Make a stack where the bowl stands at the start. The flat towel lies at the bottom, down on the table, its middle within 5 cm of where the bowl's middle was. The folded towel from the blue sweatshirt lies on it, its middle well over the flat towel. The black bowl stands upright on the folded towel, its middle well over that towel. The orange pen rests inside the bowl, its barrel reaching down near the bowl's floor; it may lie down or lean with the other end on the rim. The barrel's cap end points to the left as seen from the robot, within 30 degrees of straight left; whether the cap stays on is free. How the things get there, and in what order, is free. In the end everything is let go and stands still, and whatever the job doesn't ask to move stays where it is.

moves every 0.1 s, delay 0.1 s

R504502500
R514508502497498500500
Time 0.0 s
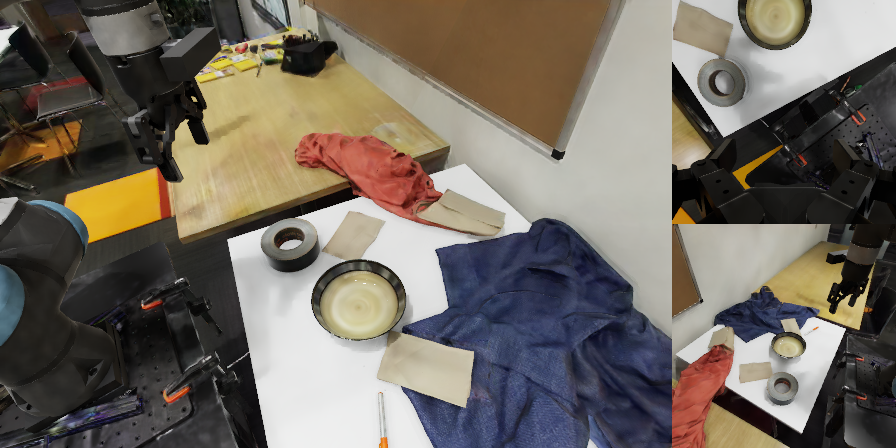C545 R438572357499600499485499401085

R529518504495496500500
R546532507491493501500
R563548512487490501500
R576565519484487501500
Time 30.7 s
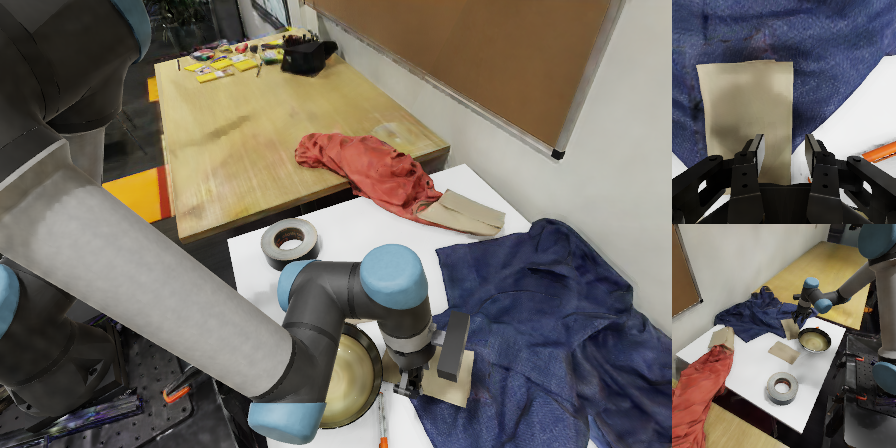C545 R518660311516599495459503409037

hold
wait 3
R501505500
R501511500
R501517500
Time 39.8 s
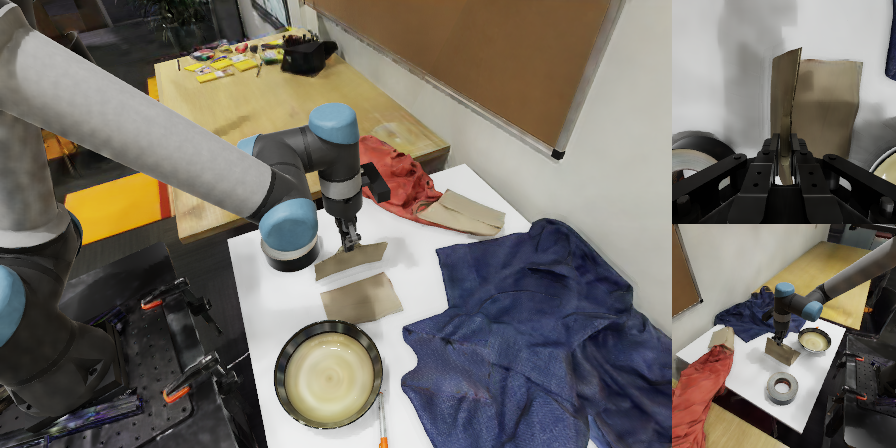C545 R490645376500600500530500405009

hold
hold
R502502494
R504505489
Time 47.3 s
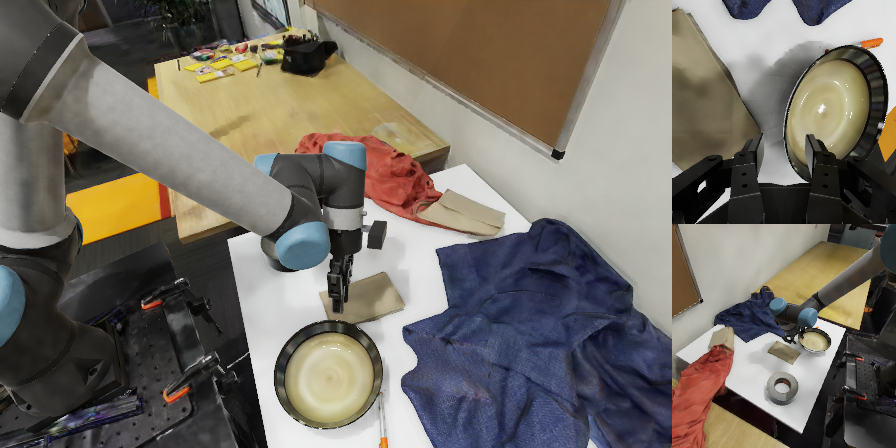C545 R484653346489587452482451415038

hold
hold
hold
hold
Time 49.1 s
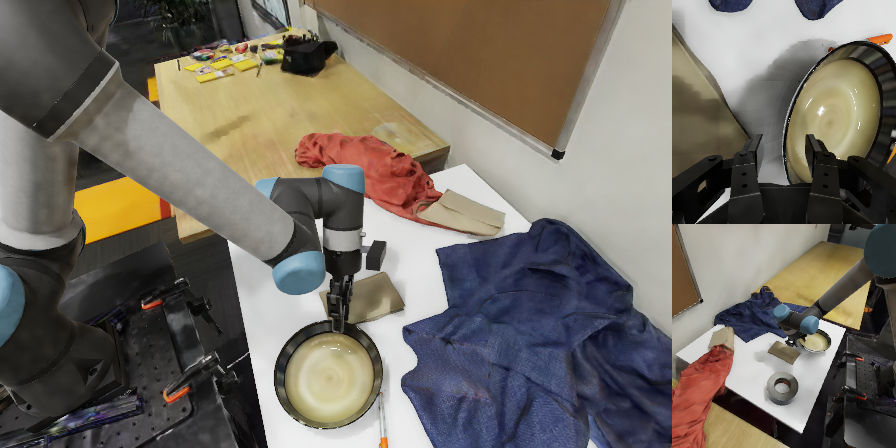C545 R484663340490587451480450416038

R495516491
R495513492500499501462
R496511494500499501462
R496508495500500501462
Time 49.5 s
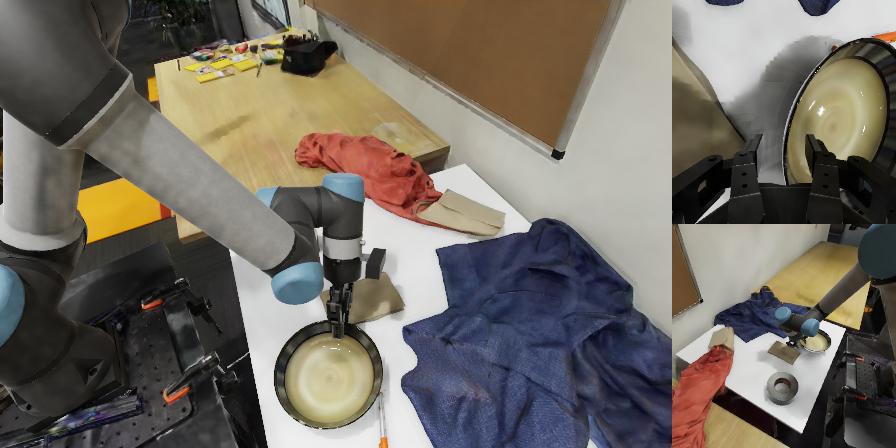C545 R484666338490587451480450416038

R497506497
R497505497500500501474
R497504498500500501489
R497504498500500501495
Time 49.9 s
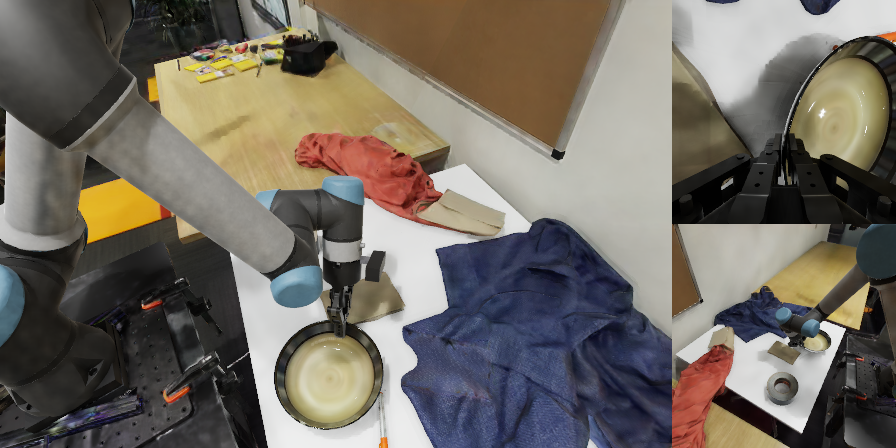C545 R483667338490587451480450416005

R497504498500500501495
R496497498500500501495
R496491499
R496485499
R497480499
R498480499
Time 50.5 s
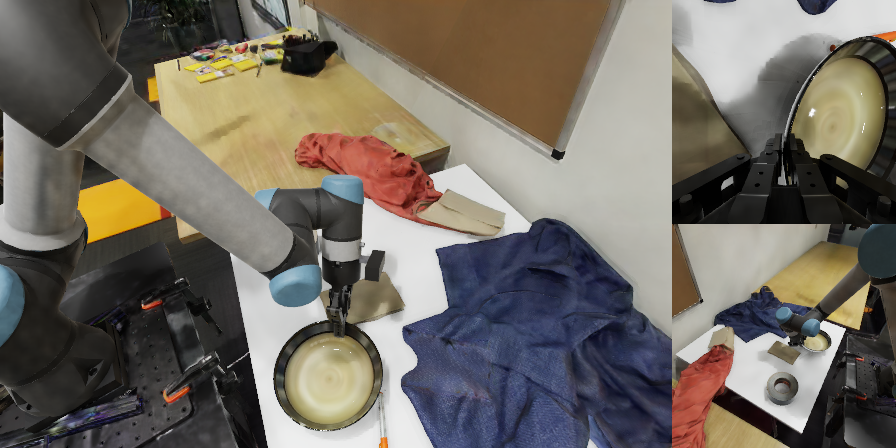C545 R483666337490587451480450416005

R498483499
R499487499
R499491500
R499494500
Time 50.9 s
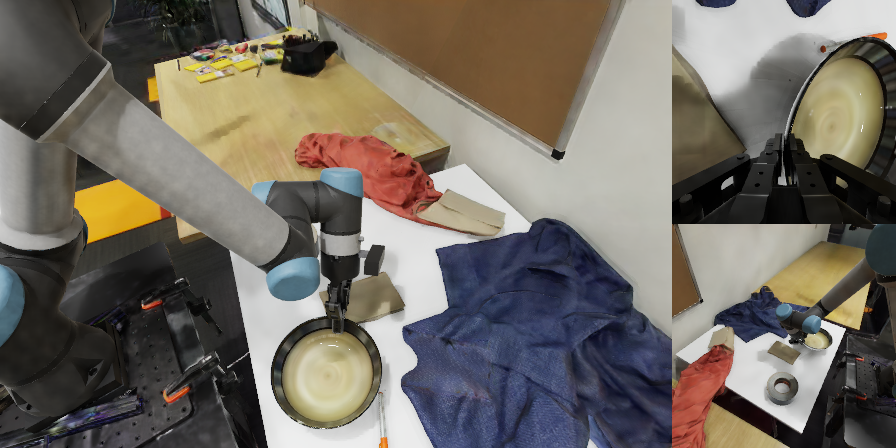C545 R483662337489586451481450416005

R499496500
R499497500
R499498500
hold
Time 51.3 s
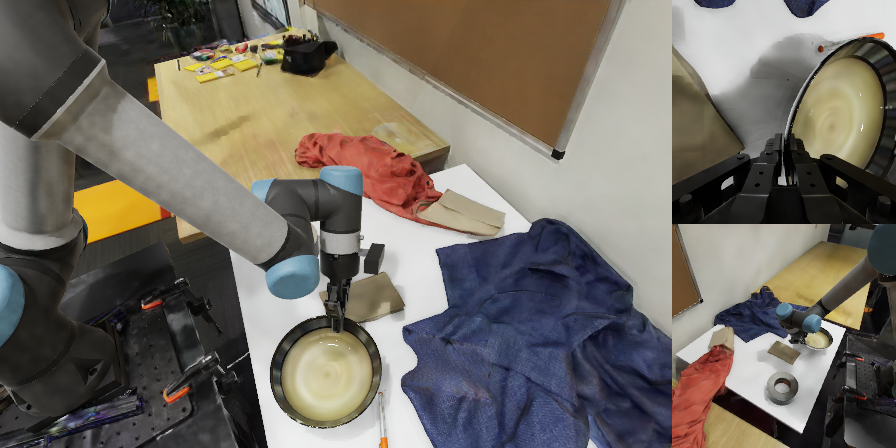C545 R483661337489586451481450416005

hold
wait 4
R506500511500498501495
R520500542500492500495
R533500583500485500495
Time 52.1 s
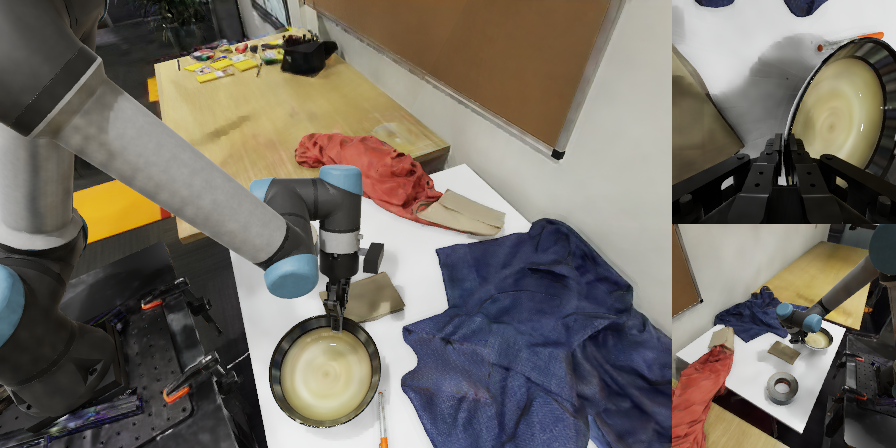C545 R483660338489587451481450416005

R539500623500479500495
R532501608500482500495
R525501617500481500495
R516501599500484500495
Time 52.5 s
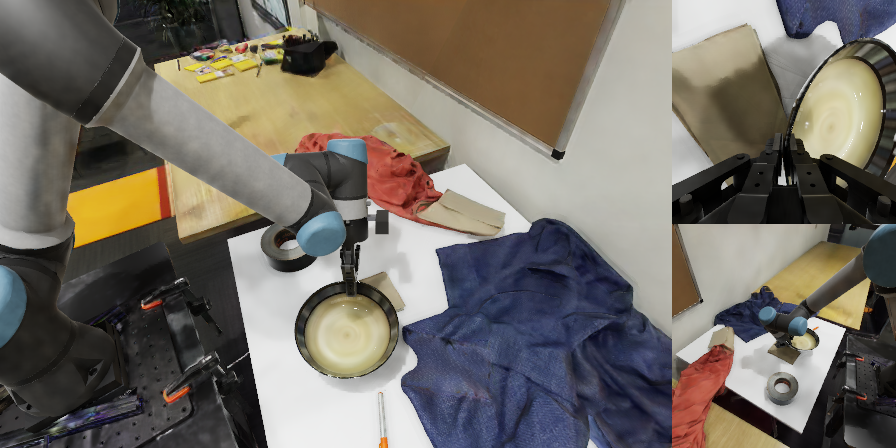C545 R491660360496587450493450414005

R509501574500489500495
R505502549500493500495
R502502528500496500495
R501502514
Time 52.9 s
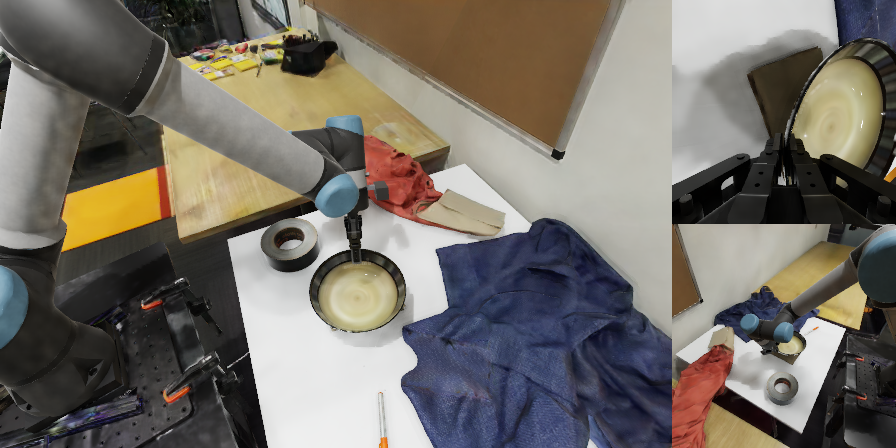C545 R494659379501587450502450413005

R500502507
R500502504
R500502502
R500502501
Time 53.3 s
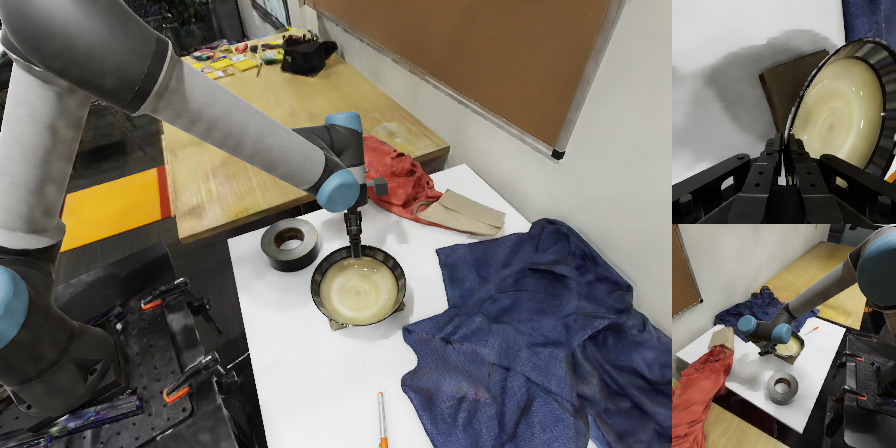C545 R494660381502587450503450413005

hold
hold
hold
hold
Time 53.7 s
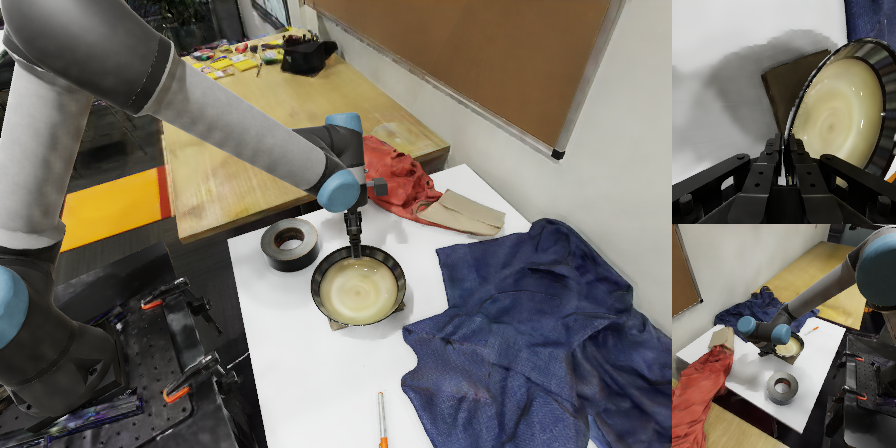C545 R494660382502587450503450413005

hold
R501506499
R501512499
R500517499
R500516499
R500515499
R500514499
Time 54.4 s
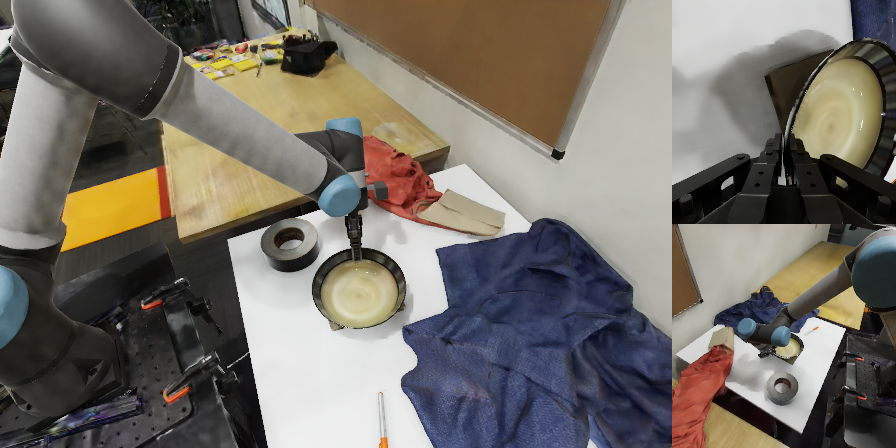C545 R494663382502587450503450413005

R499510499500500501533
R499508499500500501533
R499505499500500501533
R500503499500500500533
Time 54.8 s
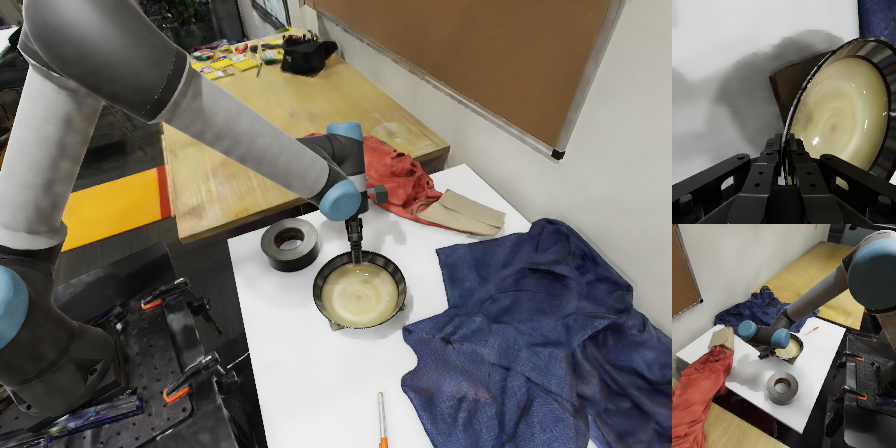C545 R494666382502587450503450413009

R500497501500500500524
R500490503500500500508
R500484505
R500479507
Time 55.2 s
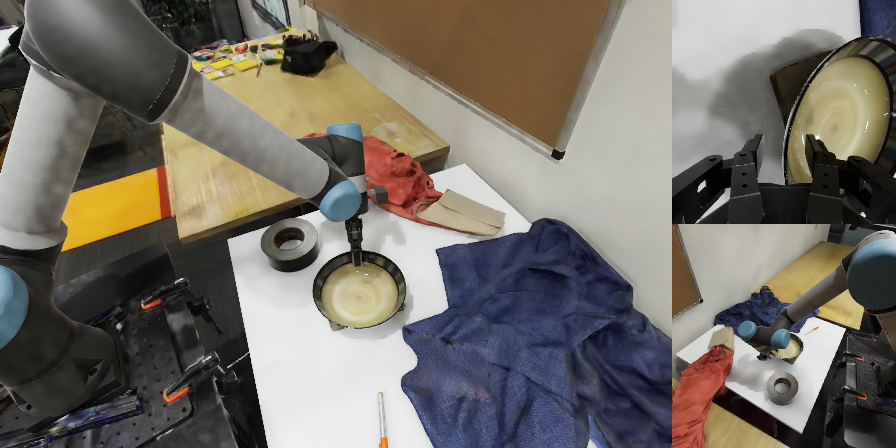C545 R494666382502587450503450413038

R500476508
R500474509
R500473509
R500472509
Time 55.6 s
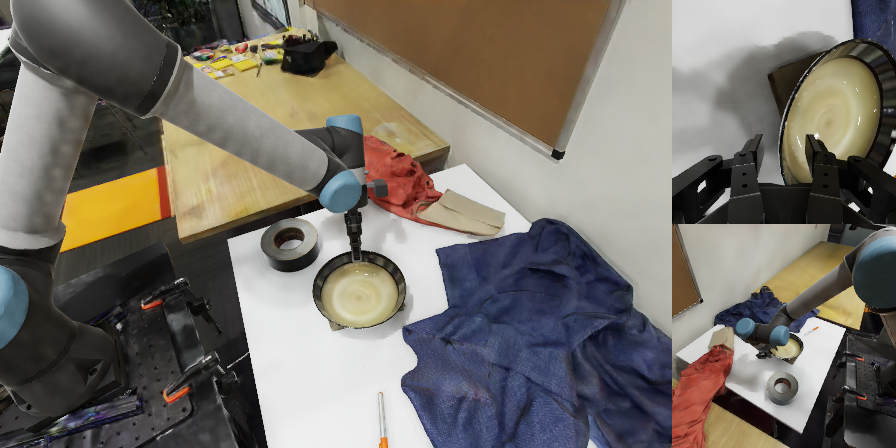C545 R494661383501587450503450414038

R500476508
R501476506
R501475504
R501474503
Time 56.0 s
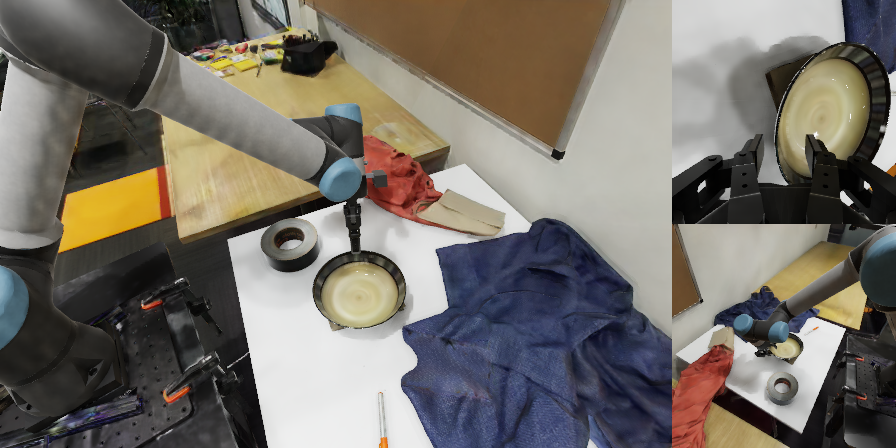C545 R493656385501587450504450414038

R501472502
R500474502
R500478502
R500483502
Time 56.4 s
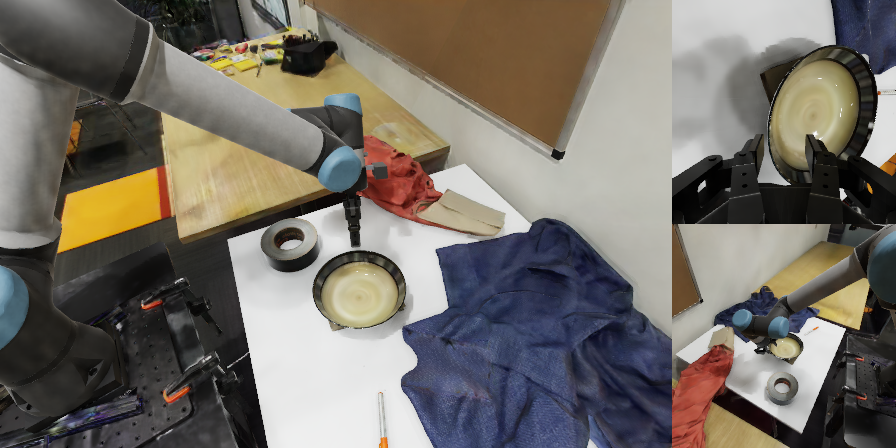C545 R494651385501587450504450414038

R500488502
R500491502
R501493502
R501494502
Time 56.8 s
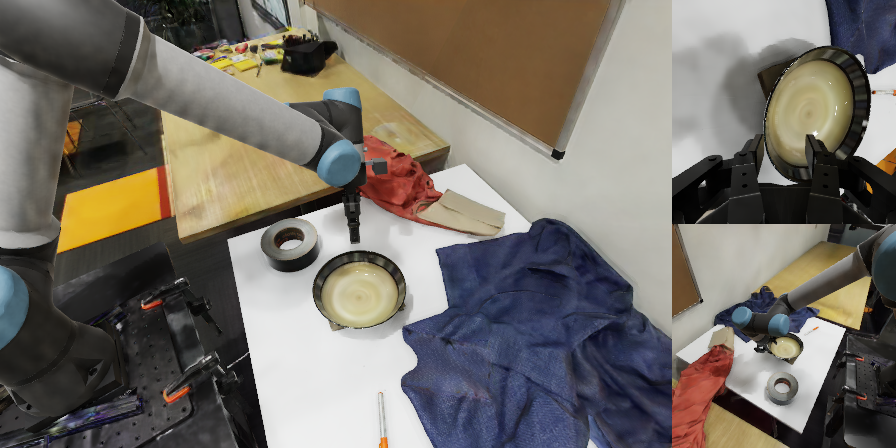C545 R493648385501587450504450414038

R501496501
R500497501
hold
hold
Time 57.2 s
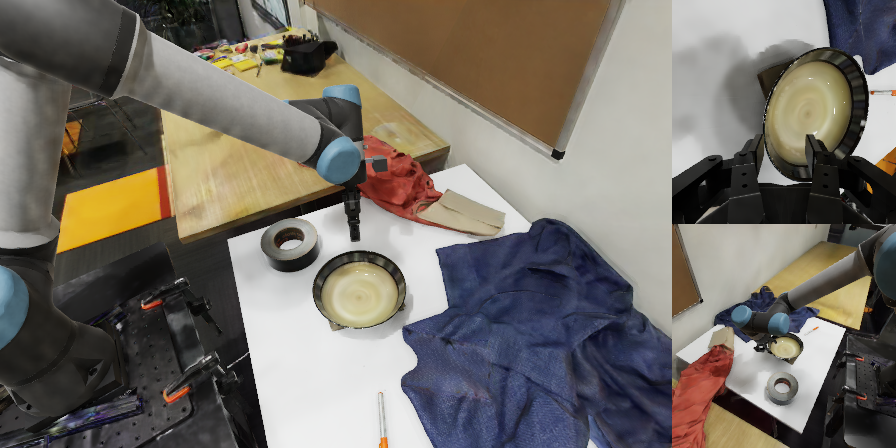C545 R494647386502587450503450413038

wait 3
R502503493501503500500
R508506476503512498500
R516510449507525495500
R524514419512540491500
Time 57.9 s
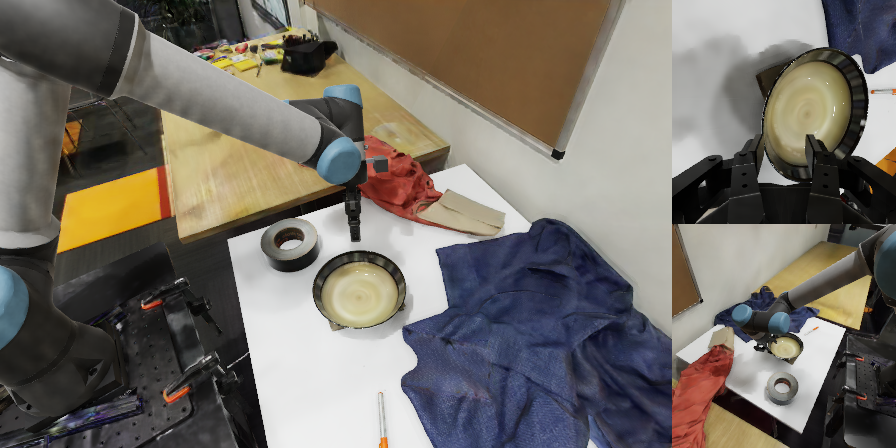C545 R494647384501587451500451413038

R528518389516555487500
R528519365519567483500
R520515389515556486500
R515514378516562485500
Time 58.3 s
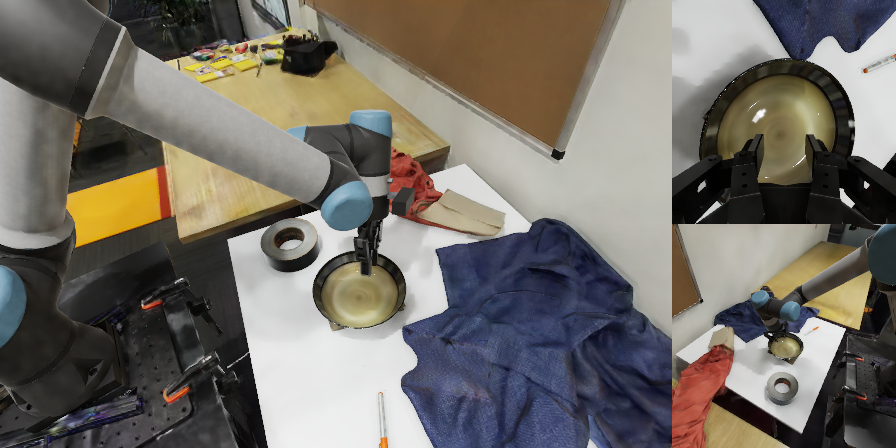C545 R501651361492593463461463415038

R508513372516566484500
R504510397513553487500
R499508390513557486500
R493506390513558486500
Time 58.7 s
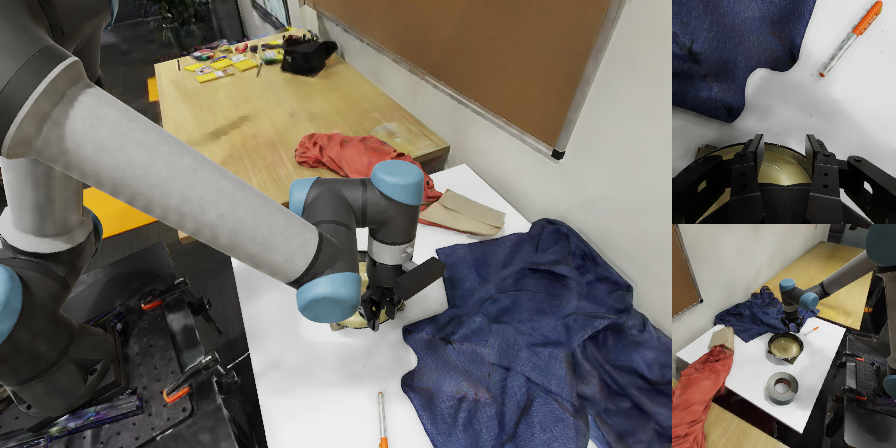C545 R504654333490598481421480442038

R489504390513559486500
R486503399512554487500
R487502421510543489500
R489501447506529493500
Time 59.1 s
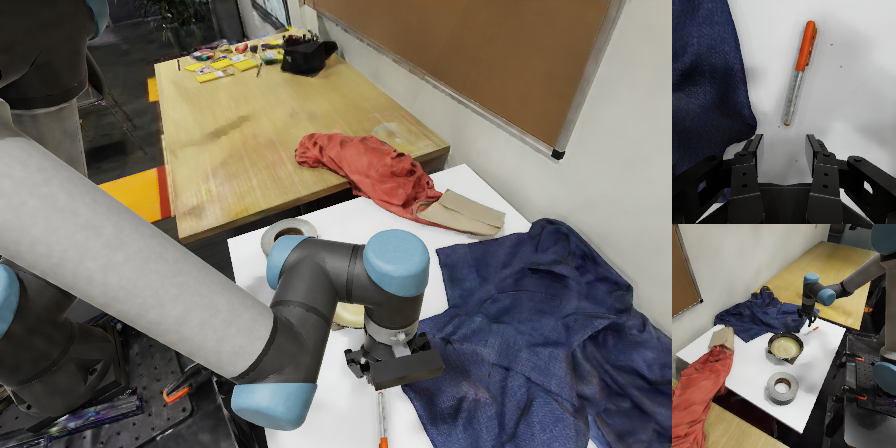C545 R503655308495600495402494483038

R493501469504517496500
R495500484502509498500
R497500492501504499500
R498500496
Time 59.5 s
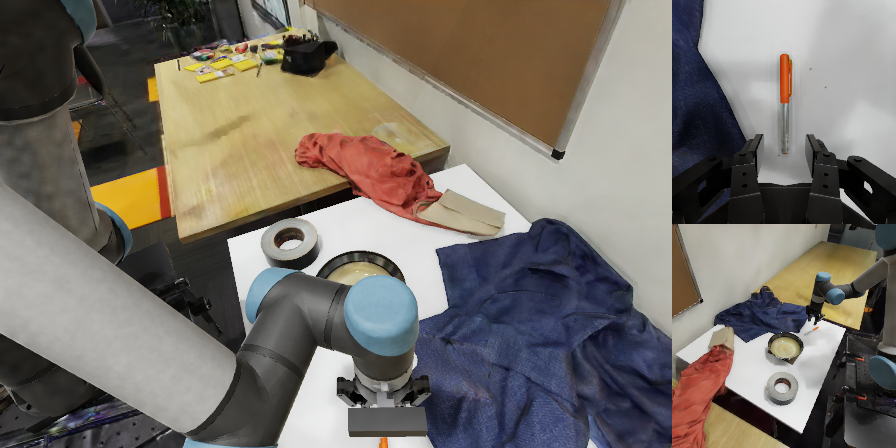C545 R501655298499600500400499502038

R499501498
hold
hold
hold
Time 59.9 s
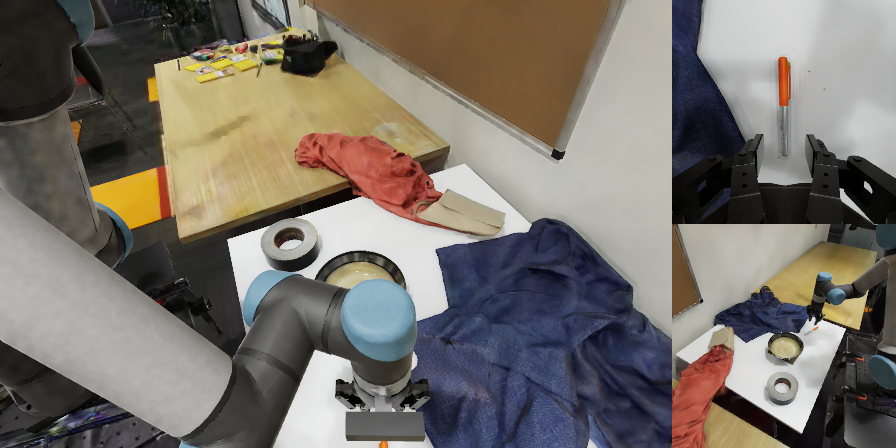C545 R501655297500600500400500503038

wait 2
R500506500
R500512499
R500518499
R499523499
R499525499
R499524499500499500500
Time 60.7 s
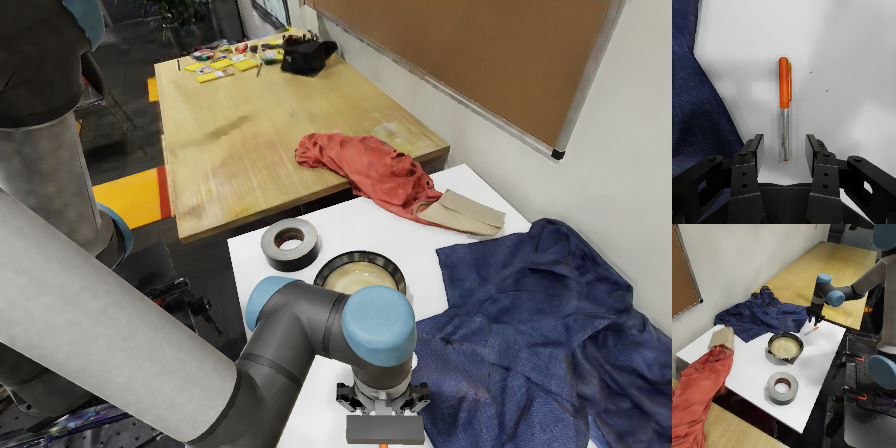C545 R501658297500600500400500503038

R499525498
R499525498
R500526498500498500500
R500526498
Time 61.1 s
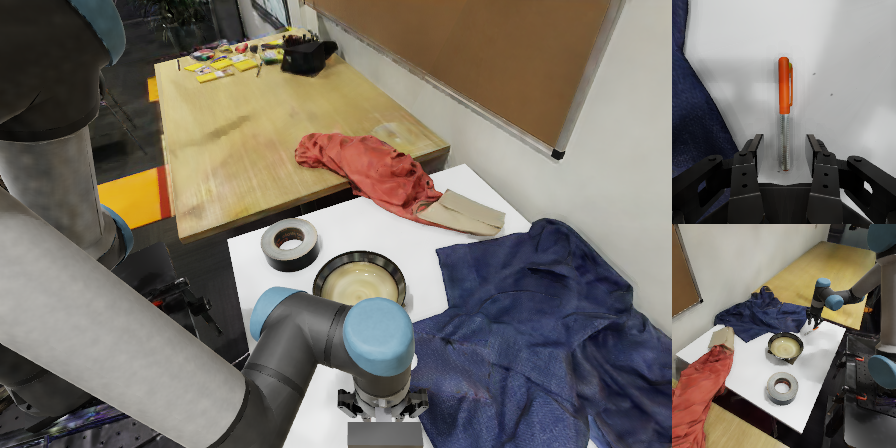C545 R501664296500600500400500503038

R500527499
R499525499
R499522499
R500518499
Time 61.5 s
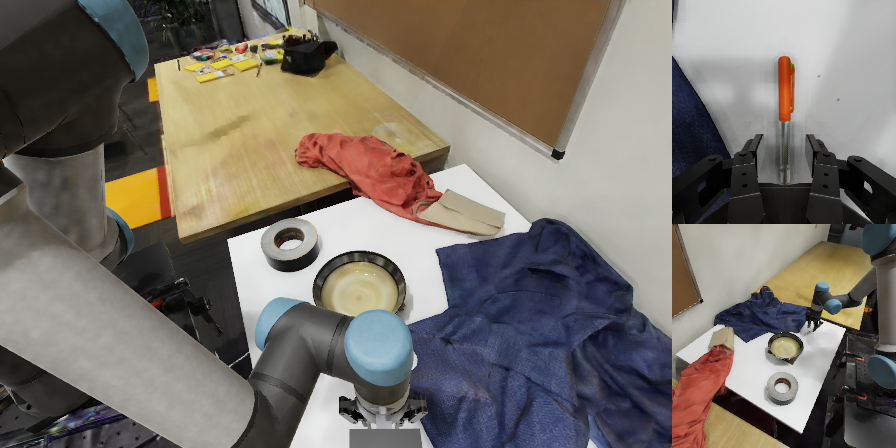C545 R501670296500600500400500502038

R500514499500499501462
R500510500500499501462
R500507500500499501462
R501504500
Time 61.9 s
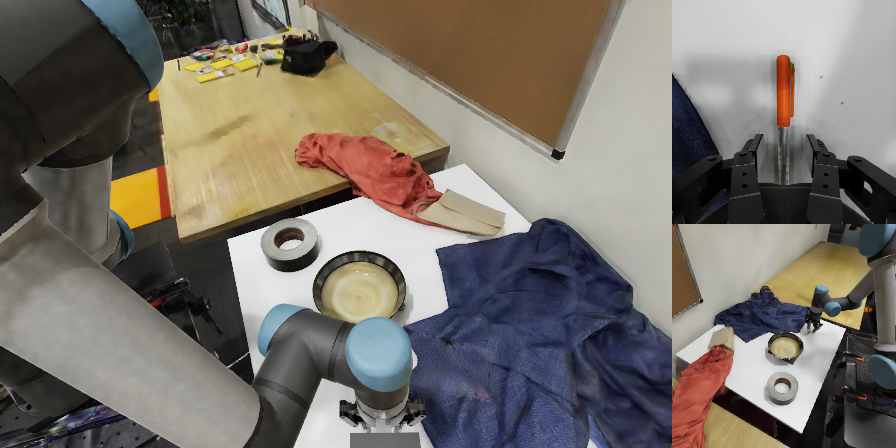C545 R501673296500600500400500501032

R501503499500500500474
R501502499500500500489
R501502500500500500490
R500501500500500500490
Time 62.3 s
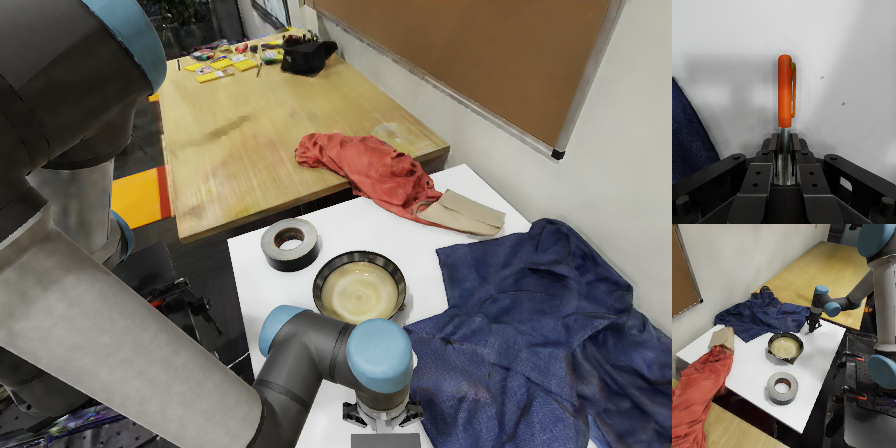C545 R501674296500600500400500501010

R500495500
R500489500
R500484500
R500483500
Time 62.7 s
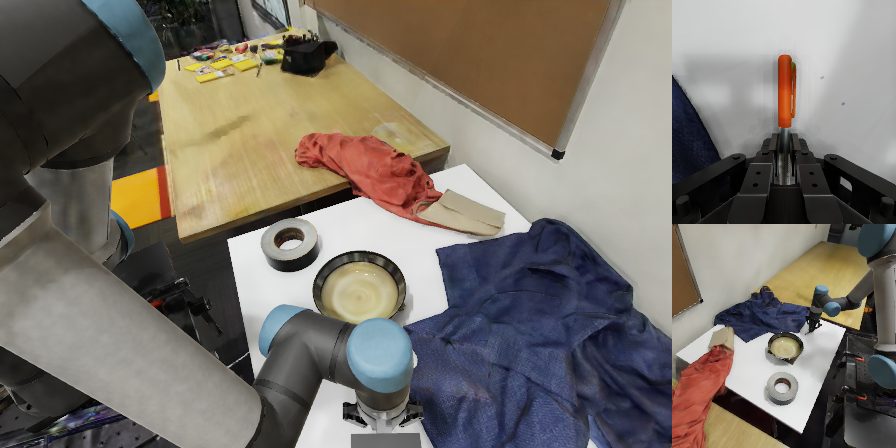C545 R501673296500600500400500501010

R500481500500508500490
R500480500500517500490
R500479500500525500490
R500478500500530500490
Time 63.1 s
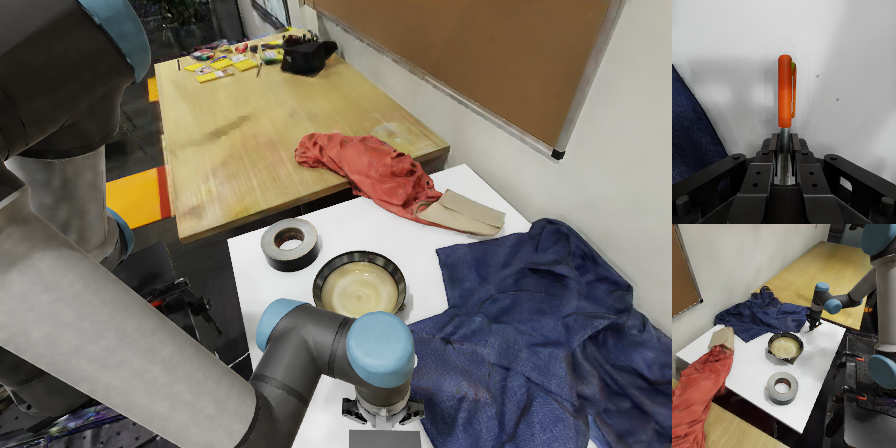C545 R501669296500600500400500507010

R500478500500533500490
R500477500500534500490
R500477500500535500490
R500477500500535500490
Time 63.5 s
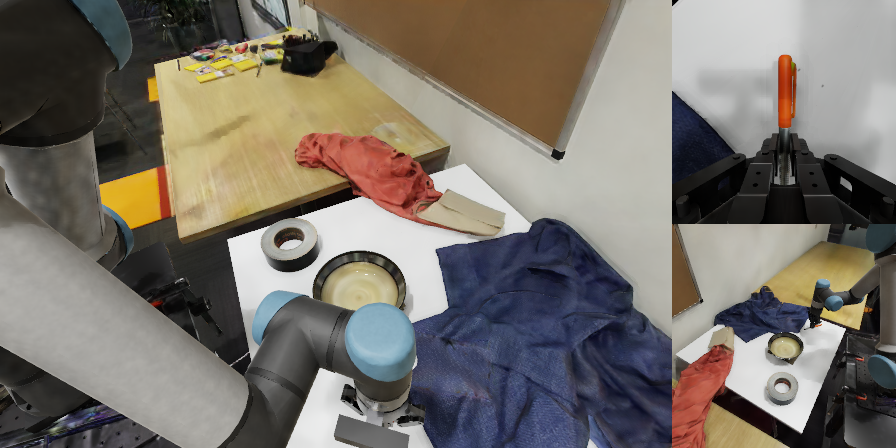C545 R501664296500600500405499532010

R500477500500535500490
R501477500500535500490
R501476499500535499490
R502476499500535499490
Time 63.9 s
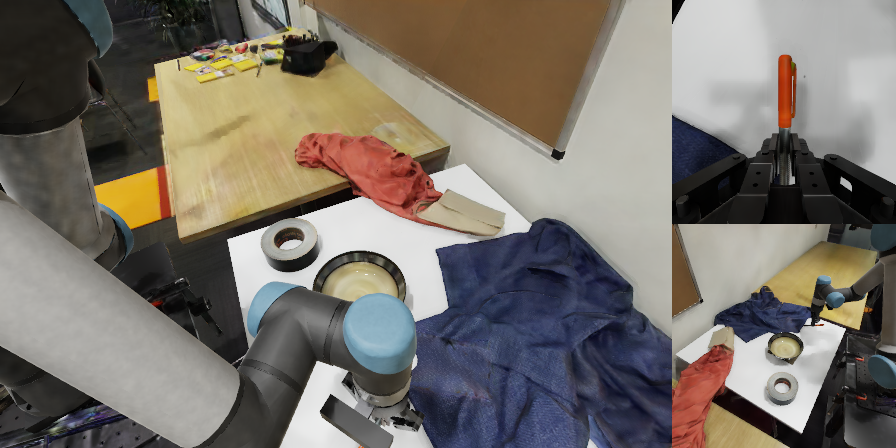C545 R500660296499600500419499558010

R502477499500535499490
R502479499500535500490
R502483499500527500490
R501486499500519500490
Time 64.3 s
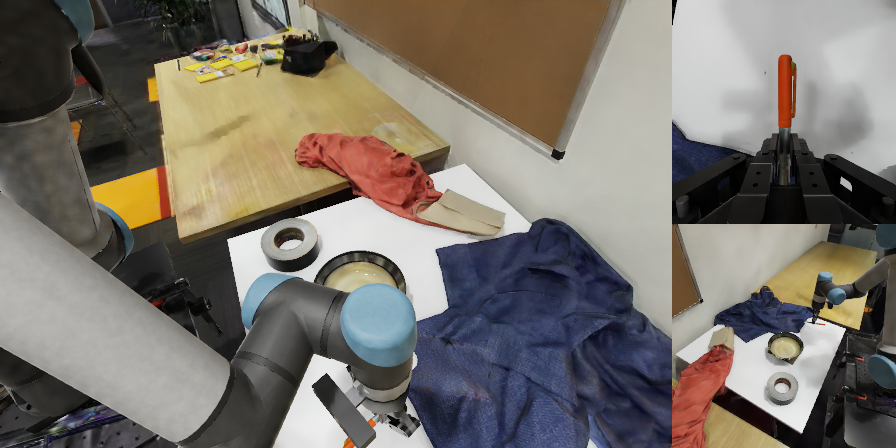C545 R501655296499600500438499579010

R501489500499511500490
R501492500499506499490
R502494499
R502496499
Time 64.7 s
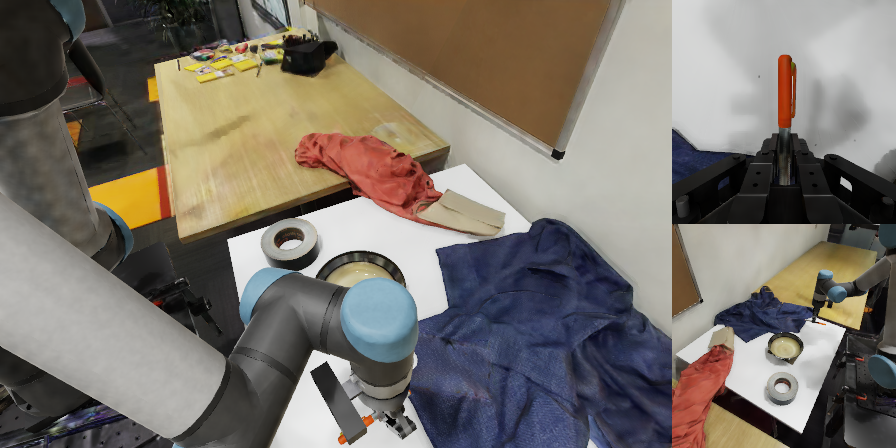C545 R501653296499600500449499586010

R501497500
R501497500
R501498500
hold
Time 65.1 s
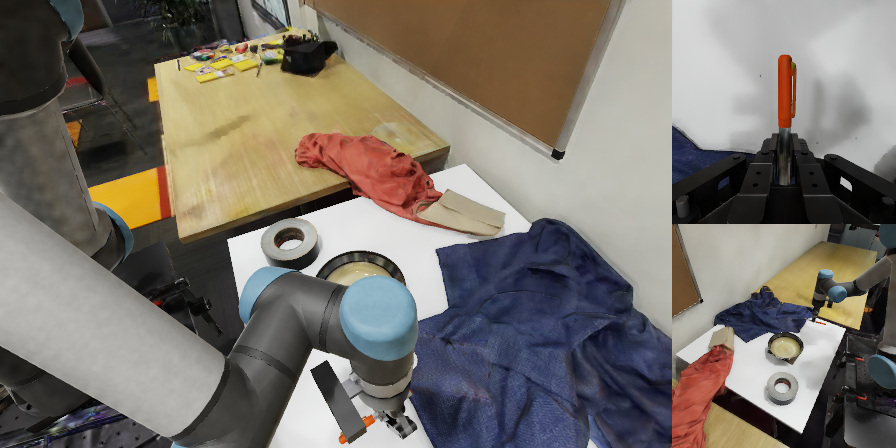C545 R501652296500600500449500586010

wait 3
R499500501
R500500504501502501490
R500500509501505501490
R501500514501509501490
R503500520501513500490
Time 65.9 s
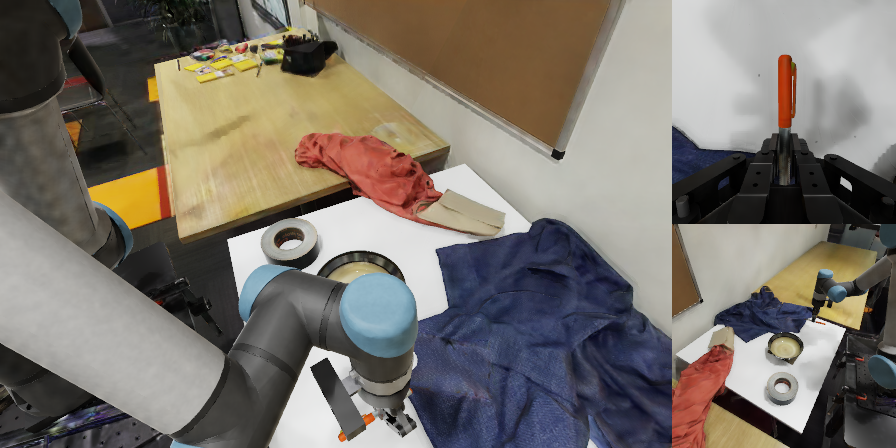C545 R501652297500600500451500587010

R504499526502516500490
R504499532502520500490
R504499537502523501490
R504499542502526501490
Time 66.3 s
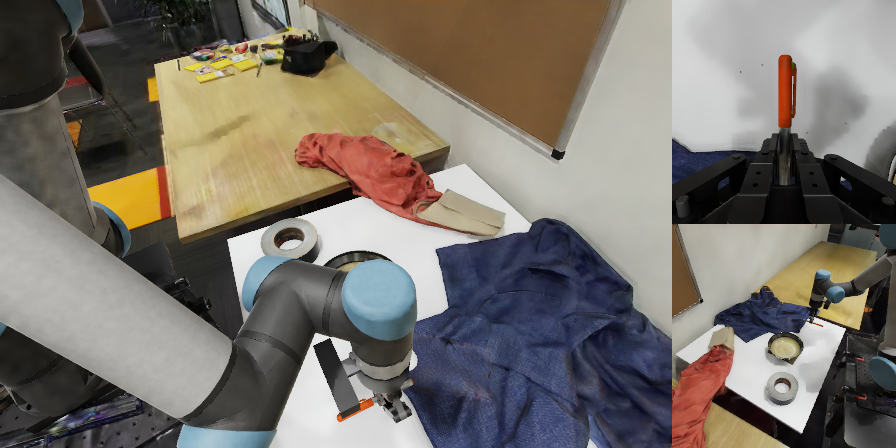C545 R501652303500600501462499593010

R503499546503529502490
R503499550503532502490
R501499553503533502490
R500499555503535503490
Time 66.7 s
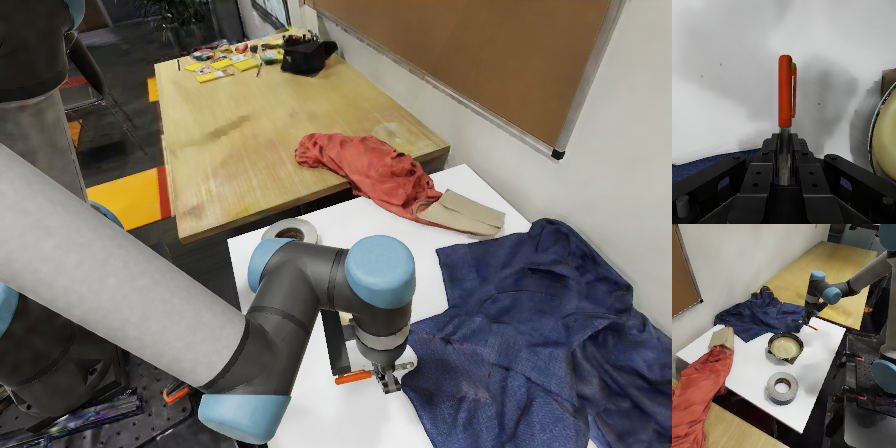C545 R502652313499600503485497599010

R499498557502536503490
R497498558502537504490
R496498558502537504490
R494498558502537504490
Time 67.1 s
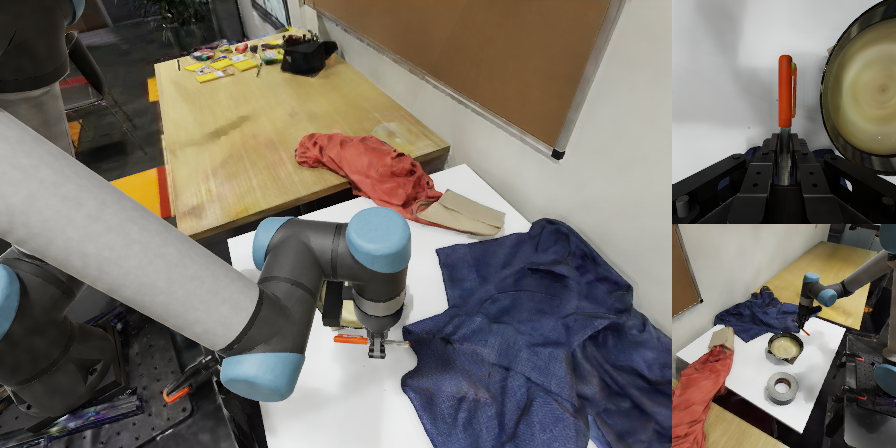C545 R501652327497600505514495599010

R493498557501536505490
R492498555501535505490
R491498553501534505490
R490498551501532505490
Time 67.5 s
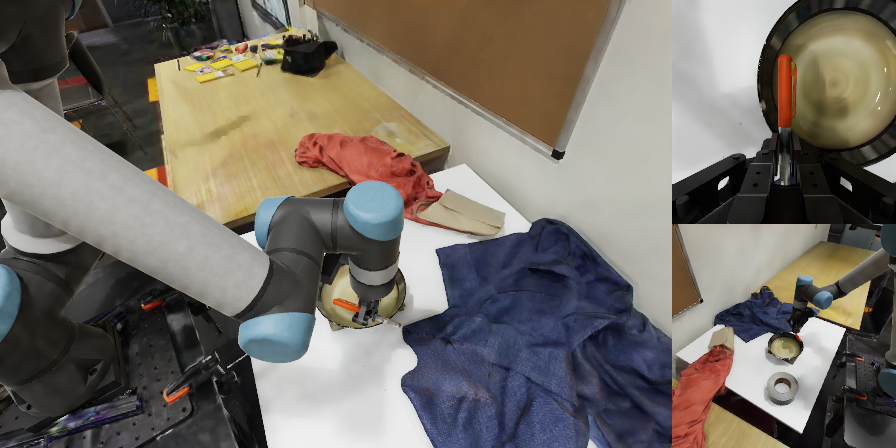C545 R499651340495600507543495590010

R490498547501530505490
R490498544500528505490
R490498539500526504490
R491498535500523504490
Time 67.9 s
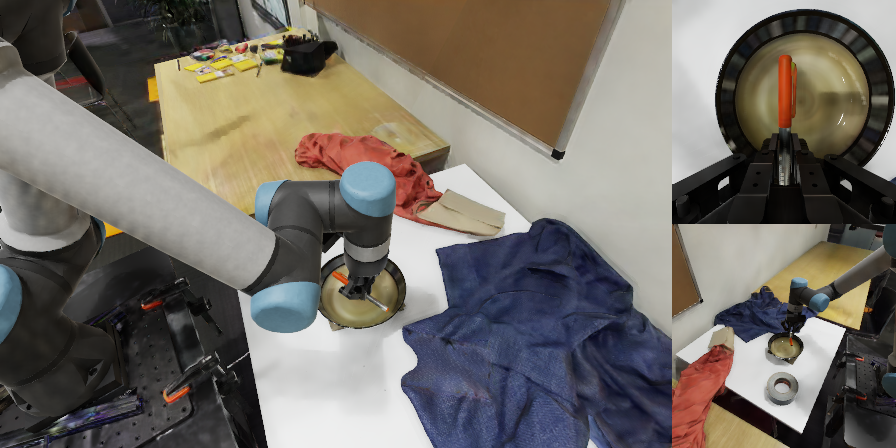C545 R496651351493599509565497576010

R492499529500519503490
R494499523500515503490
R496499517500511502490
R498499511500507501490
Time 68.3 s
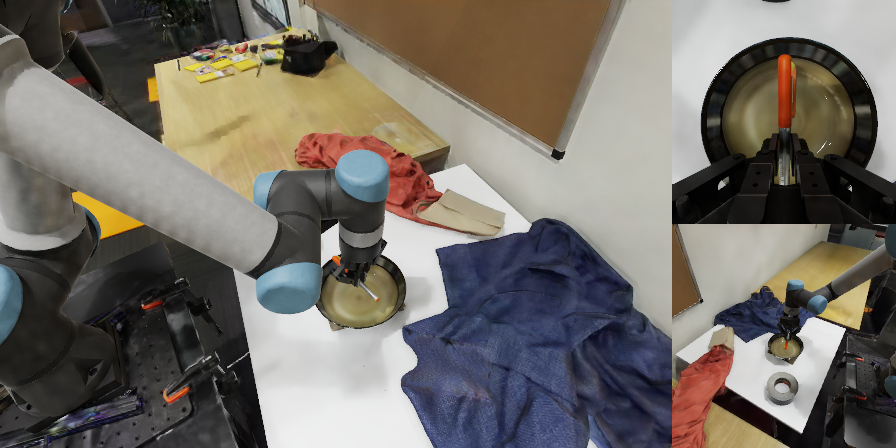C545 R494651359492599510577500564010

R500499507500504501490
R500499504
R501499502
hold
